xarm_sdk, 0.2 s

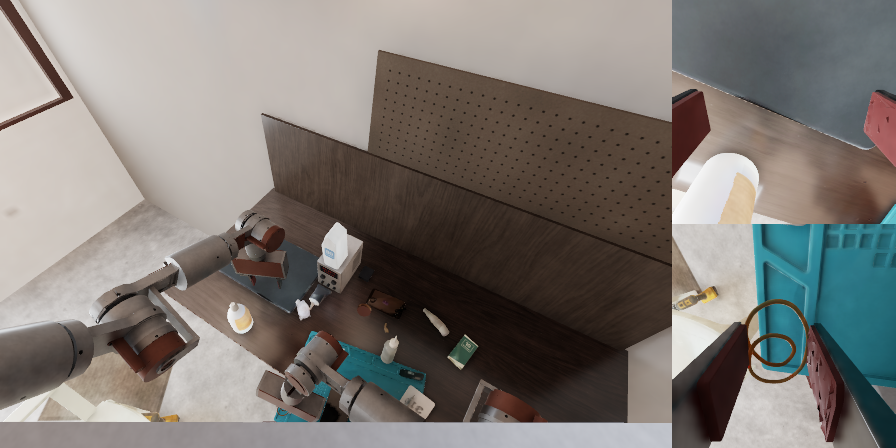R 238 121 42, 4 20 -98, -35 -91 -20, 29. L 575 209 84, 1 0 -100, -12 -99 0, 78. Base. Camera 62 -1 981, 64 -1 -76, 0 -100 1
right.set_servo_cartesian([238.2, 120.8, 41.8, -168.2, 2.0, -20.4])
right.set_gripper_position(292)
left.set_servo_cartesian([574.5, 209.0, 84.4, 179.9, -0.7, -6.7])
left.set_gripper_position(790)
base.move(0.0, 0.0, 0.0)

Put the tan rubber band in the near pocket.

right.set_servo_cartesian([239.7, 118.2, 34.6, -168.4, 1.8, -20.6])
right.set_gripper_position(253)
left.set_servo_cartesian([574.4, 209.1, 84.4, 179.9, -0.7, -6.7])
left.set_gripper_position(785)
